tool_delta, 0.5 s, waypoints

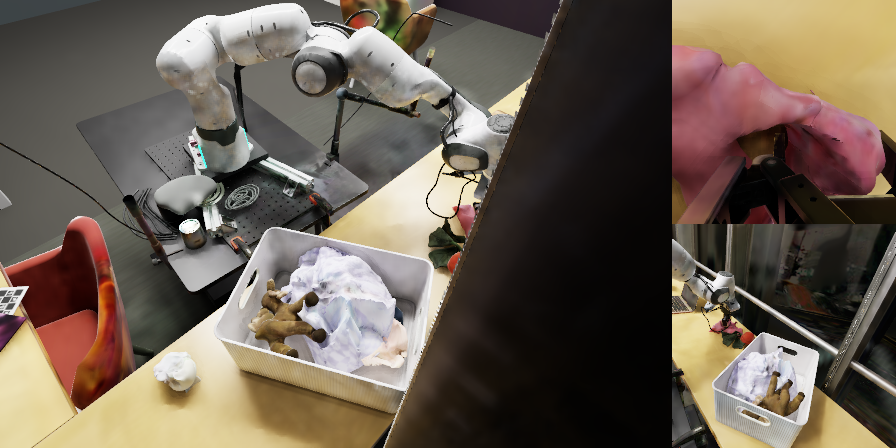R 466 801 730, 29 96 1, 95 -29 7, 64. Camera 827, 0 74 67, 100 0 0

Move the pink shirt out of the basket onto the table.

R496507501496501502462
